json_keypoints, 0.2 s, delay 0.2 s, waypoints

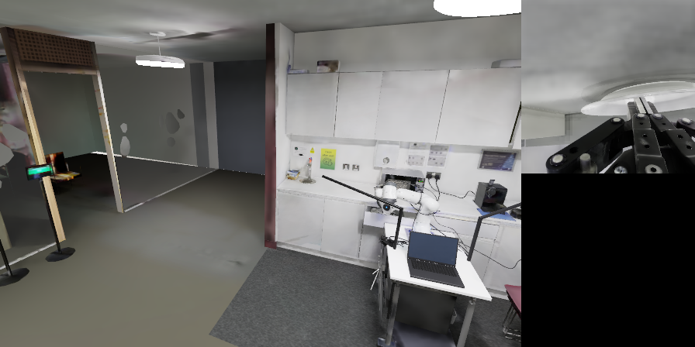R 435 247 -166, 81 -15 -56, 24 97 8, 0. Camera -2589 581 1160, 88 36 -30, 37 -93 0
{"arm": {"points": [337.1, 265.8, -98.4, 432.4, 237.8, -166.5, 437.2, 257.1, -164.9]}}

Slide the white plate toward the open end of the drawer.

{"arm": {"points": [312.1, 249.9, -94.9, 403.0, 227.6, -170.7, 406.5, 247.2, -169.6]}}
